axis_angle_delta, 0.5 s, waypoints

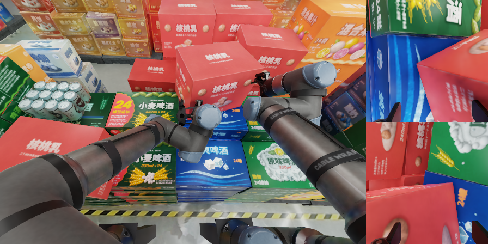R 592 -388 1175, 59 9 -80, -79 -10 -60, 88. L 524 -110 1083, 60 -2 -80, 80 -1 60, 87. Camera 90 -10 1671, 56 -4 -83, -4 -100 2

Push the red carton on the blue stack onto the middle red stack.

right position: 0.2 0.4 0.0; rotation: -0.33 -0.01 -0.94 1.2
left position: 1.1 0.5 0.3; rotation: 0.00 0.00 -1.00 1.0; gripper: 8.7
